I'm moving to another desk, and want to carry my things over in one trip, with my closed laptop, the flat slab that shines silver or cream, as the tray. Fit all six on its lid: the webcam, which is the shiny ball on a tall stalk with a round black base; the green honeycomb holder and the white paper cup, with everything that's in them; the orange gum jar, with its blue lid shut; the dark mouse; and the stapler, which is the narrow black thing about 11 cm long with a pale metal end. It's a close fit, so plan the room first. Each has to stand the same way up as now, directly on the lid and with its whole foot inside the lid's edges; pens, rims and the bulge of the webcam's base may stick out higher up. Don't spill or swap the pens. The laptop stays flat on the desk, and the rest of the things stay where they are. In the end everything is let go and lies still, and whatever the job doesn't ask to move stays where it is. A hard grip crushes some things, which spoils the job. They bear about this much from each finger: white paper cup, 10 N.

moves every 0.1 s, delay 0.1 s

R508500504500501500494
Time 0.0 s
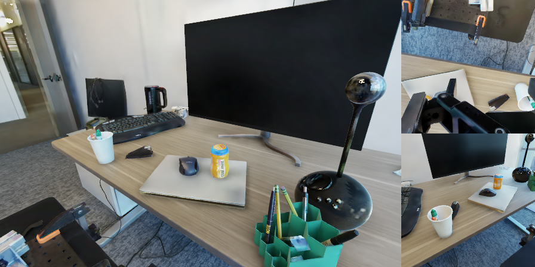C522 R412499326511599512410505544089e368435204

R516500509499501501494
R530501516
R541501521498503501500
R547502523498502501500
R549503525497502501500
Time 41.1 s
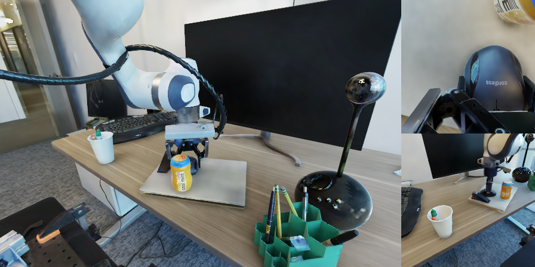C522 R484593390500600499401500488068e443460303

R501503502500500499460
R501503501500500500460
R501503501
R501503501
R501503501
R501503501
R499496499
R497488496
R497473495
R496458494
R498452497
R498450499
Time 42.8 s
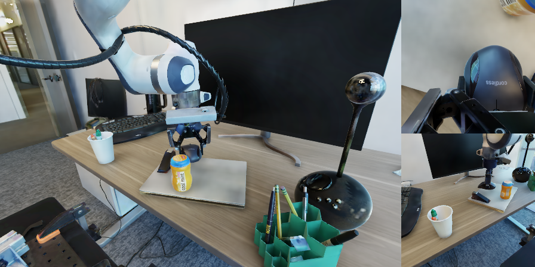C522 R487583393503600501401503488068e440455301

R489486492498500503490
R491487493499500503490
R493489494
R496493495
R499497496
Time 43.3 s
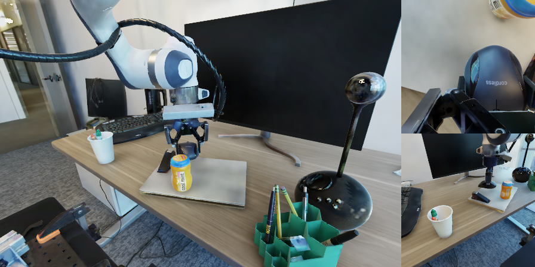C522 R484579391501600499401501489068e439453300

R500501498
R501503500
R501503502
R501502503
R501501504
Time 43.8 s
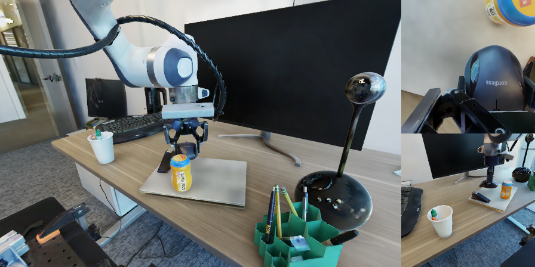C522 R484579390500600499401500488068e439452299

R501501504
R502501504
R502501503
R502502503
R502501503
R502501503
R502501503
R502502503
R502502503
R502502502
R501502502
hold
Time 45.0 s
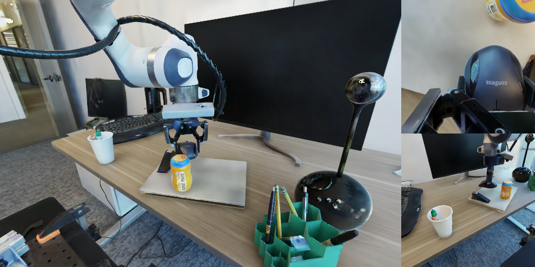C522 R484579391500600499401500488068e439452299

hold
hold
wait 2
R503499500500497500490
R506500500500494500490
R514500500500487500490
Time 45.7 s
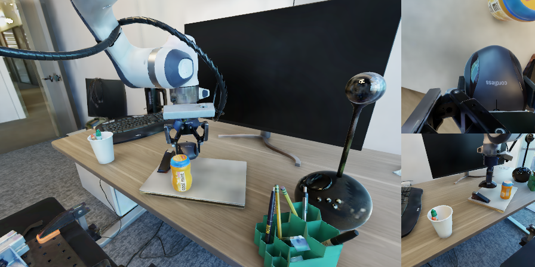C522 R485579391501600500401500486068e440453299

R520500500499482500490
R525501500499477500490
R527501500498475500490
R528501500498473500490
R528501500497473500490
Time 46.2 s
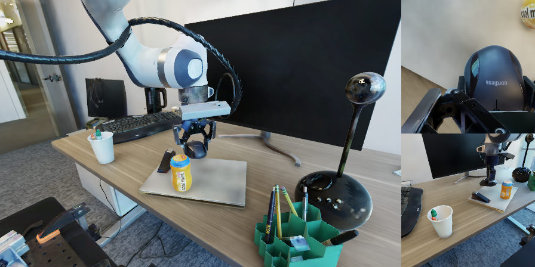C522 R493579392500600502408501460068e444456299

R528502500497472499490
R529502500497472499490
R529502500497472499490
R529502500497472499490
R529502500497473499490
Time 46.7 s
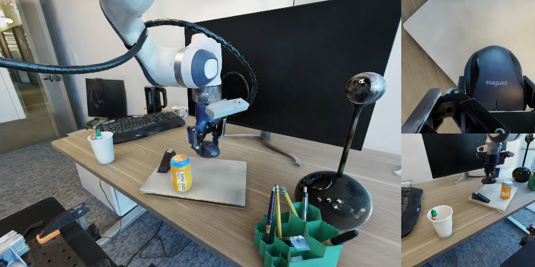C522 R503579393500600502428502431068e449462299

R529503500497473499490
R530504500497473499490
R530505500497472500490
R528512500498475500490
R526519501498478500490
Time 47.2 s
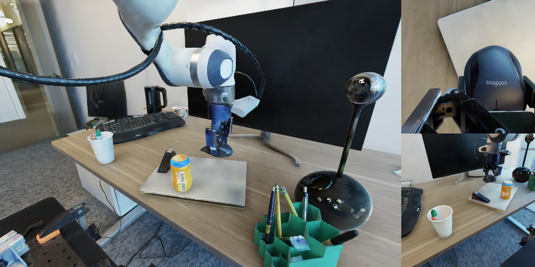C522 R513580394500600502456502410068e453470299

R518518500498485499490
R513520501497492499490
R508519501497496499490
R507517501497498499490
R506515501497499499490
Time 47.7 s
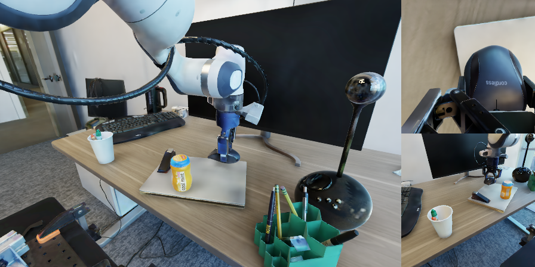C522 R517588395499600503467503406068e455479300

R504510500496499499490
R502508498496499499490
R500507496496499498490
R499507493496499498490
R498508492496499498490
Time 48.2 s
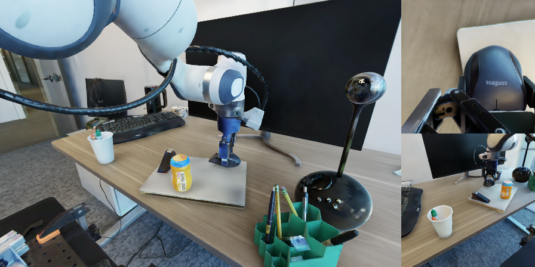C522 R518591396499600503467503406068e455483301

R498508491496499498490
R498506492497500498490
R499504493497500498490
R499502493497500498490
R500501494497500498490
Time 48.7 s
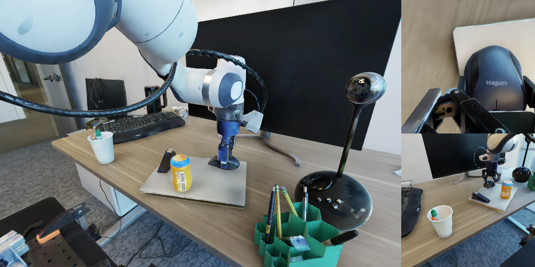C522 R517593395498600503467502406068e455484302

R500501494497500498490
R500501494497500498490
R499501494497500498490
R498501495
R498500496
R498500496
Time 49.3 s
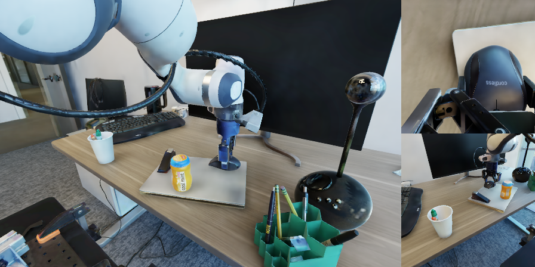C522 R518593395501600501468501405068e455484302

R498500496
R498500496
R498500496
R498500496
R499500497
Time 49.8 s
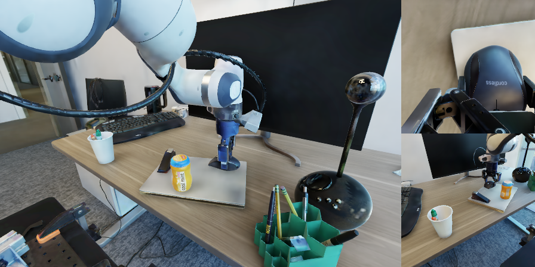C522 R517593394501600500468501405068e455483302

R500500498
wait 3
R501502500
R501505500
R501506500
R501506500501500500514
R501506500501500500511
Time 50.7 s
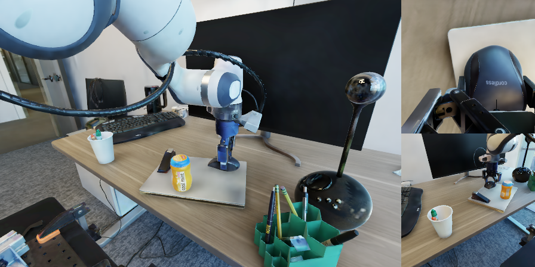C522 R517593394501600500468500405068e455483302

R501506500501500500511
R501504502501500500505
R501501505
R501500506
R501500506
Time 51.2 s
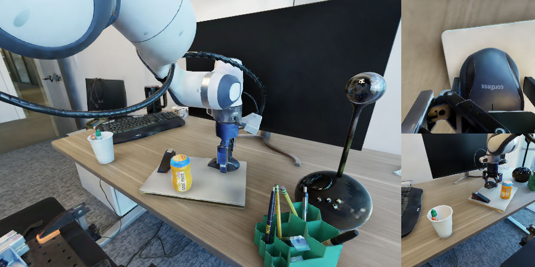C522 R517595392500600498468498405079e455483302

R501500506
R501500505
R500501504
R500501503
R499501503
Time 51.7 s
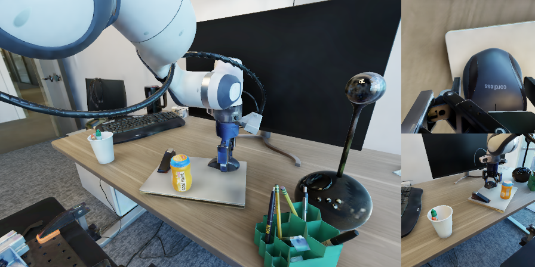C522 R517595393501600499468500405079e455483302

R499501503
R500502502
R500501501
R501501501
hold
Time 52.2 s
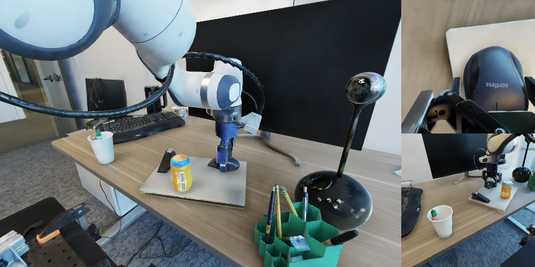C522 R517595393501600500468500405079e455483302

hold
R499491499
R496481496
R491462495500501500500
R487445494499502500500
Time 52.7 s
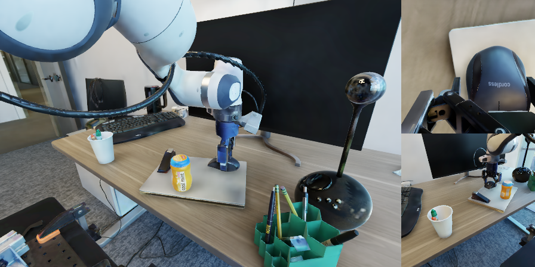C522 R517593395501600501467502405079e455481301

R473444494499506501500
R460450494497509501500
R452462491496511502500
R447471488495512501510
R446477487495513501510
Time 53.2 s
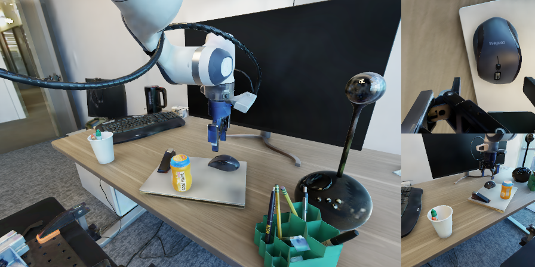C522 R508577400500600504458504409082e452470300

R446478487495513500507
R460482487496510499500
R461482487497510499500
R460482488498512499500
R455481489498513499500
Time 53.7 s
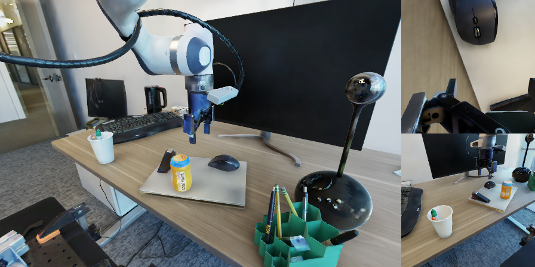C522 R493572401499600502447501415089e447461300

R463484488498510498500
R461484489498510498500
R459484489498511498500
R454483490498513498500
R464485489498510498500
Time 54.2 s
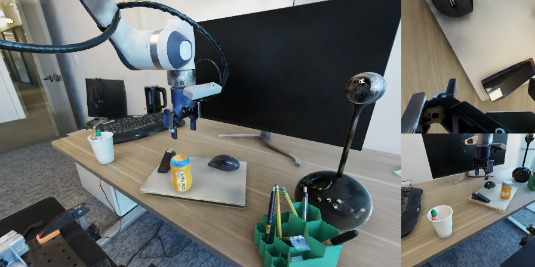C522 R478568402499600501435500424089e441454299

R463486489498511498500
R461487489498512498500
R456488490499514498500
R466490489499510497500
R464491489498510497500
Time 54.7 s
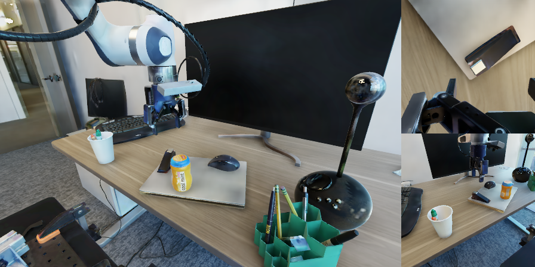C522 R462566404498600501426499433089e435449300

R463492489498512497500
R458493491499514498500
R468493490499511497500
R467493490499511497500
R466493490499512497500
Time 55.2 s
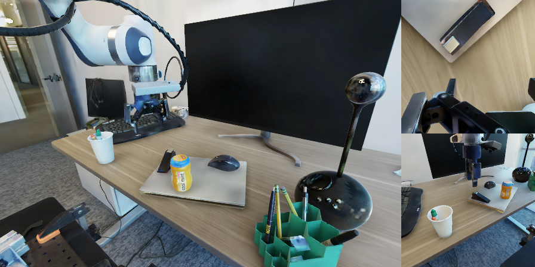C522 R448565406498600501418499443089e429445301

R460493491499514497500
R469493490499510497500
R468493491499511497500
R466493491499512497500
R461493492499514497500
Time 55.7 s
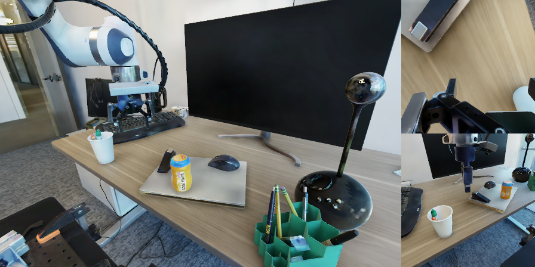C522 R434565407498600500411499455089e424444302

R470493491499510497500
R469493492499511497500
R468493492499512498500
R462493493499514498500
R471493492500510497500
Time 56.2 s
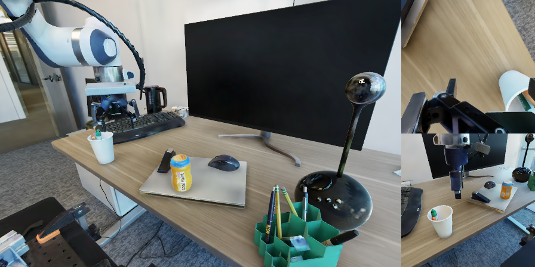C522 R419565409498600500405498469089e418443304

R472493492500510497500
R476493491500510497500
R478494491499510497500
R480494491499509497500
R484494491499507497500
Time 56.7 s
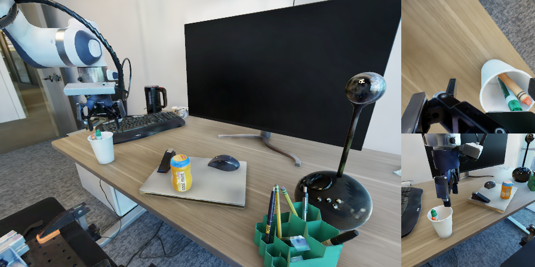C522 R407565410498600500402498479089e414442305

R490493491500505497500
R494493491500505498500
R496493491500504498500
R496493491500504498500
R494494491499504497500
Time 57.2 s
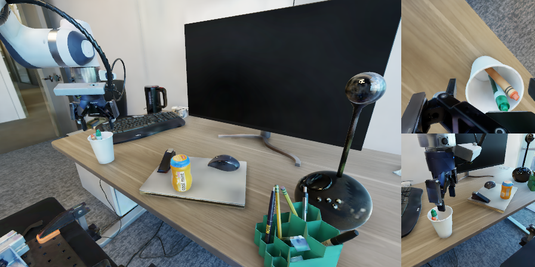C522 R403565410498600500401498484089e412442306

R493494491499504497500
R493494491499504497500
R497493491499503497500
R501493491500502497500
R504493491
